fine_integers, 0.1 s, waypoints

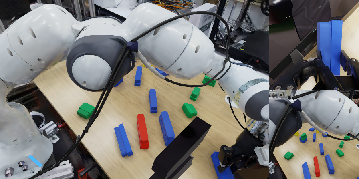R 530 -436 33, -38 0 -92, -79 52 32, 37. Camera 138 -487 624, 40 62 -68, 84 -54 0
52975,-43608,3327,13628,-24321,-2692,3700

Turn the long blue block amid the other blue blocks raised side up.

53097,-43651,5017,13654,-24341,-2731,0
